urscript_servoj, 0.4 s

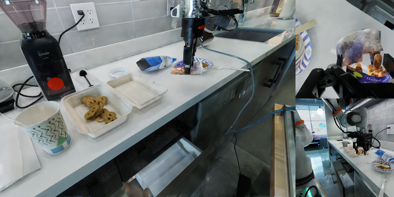R joints -35 -13 28 -147 9 136 -29, 430 -50 80, 0 0 -100, -24 97 0, 66. Camera 242 450 303, 52 -65 -56, -81 -58 -8
servoj([-0.6103, -0.2214, 0.4973, -2.5705, 0.1638, 2.3809, -0.5004])
rq_move(54)

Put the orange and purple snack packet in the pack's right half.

servoj([-0.6001, -0.1038, 0.6119, -2.4470, 0.0893, 2.3800, -0.1672])
rq_move(176)
